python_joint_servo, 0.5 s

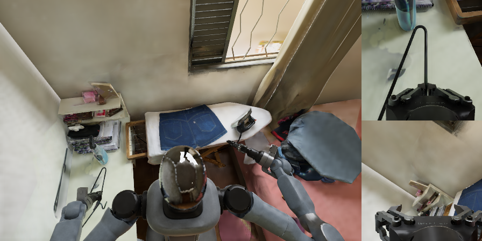R joints -137 32 86 117 106 -28 -51, 329 -273 530, 58 82 -1, 45 -33 -83, 103. L joints 152 -51 -84 -122 -55 25 16, 176 481 241, 51 -6 -86, -7 -100 2, 7. Camera -152 16 1485, 55 -4 -83, -7 -100 0
right.servo_j([-2.391, 0.561, 1.509, 2.045, 1.846, -0.496, -0.886])
right.gripper.move(0.103)
left.servo_j([2.647, -0.883, -1.461, -2.131, -0.958, 0.432, 0.283])
left.gripper.move(0.007)

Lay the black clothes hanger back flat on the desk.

left.servo_j([2.695, -0.962, -1.480, -2.125, -0.940, 0.450, 0.286])
left.gripper.move(0.000)
